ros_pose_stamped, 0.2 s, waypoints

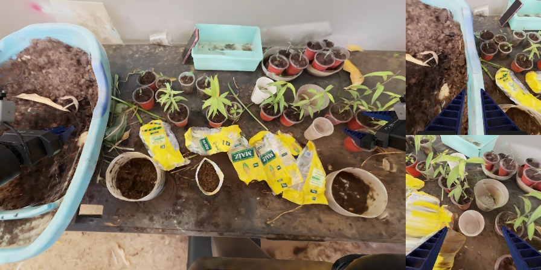R 421 -354 211, 63 41 -66, 59 -80 6, 93. L 351 509 284, 74 -10 -67, -7 -99 7, 28. Camera 181 127 732, 33 1 -94, 2 -100 0
right_pose: {position: {x: 0.4210, y: -0.3540, z: 0.2108}, orientation: {x: -0.861, y: -0.297, z: -0.399, w: 0.101}}
right_gripper: {position: 0.0930}
left_pose: {position: {x: 0.3513, y: 0.5088, z: 0.2843}, orientation: {x: 0.913, y: -0.019, z: 0.404, w: 0.046}}
left_gripper: {position: 0.0276}

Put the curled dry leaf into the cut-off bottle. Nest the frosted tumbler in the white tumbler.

right_pose: {position: {x: 0.4215, y: -0.3618, z: 0.1773}, orientation: {x: -0.873, y: -0.364, z: -0.307, w: 0.106}}
right_gripper: {position: 0.0925}
left_pose: {position: {x: 0.3949, y: 0.5528, z: 0.2740}, orientation: {x: 0.923, y: 0.043, z: 0.382, w: 0.012}}
left_gripper: {position: 0.0273}
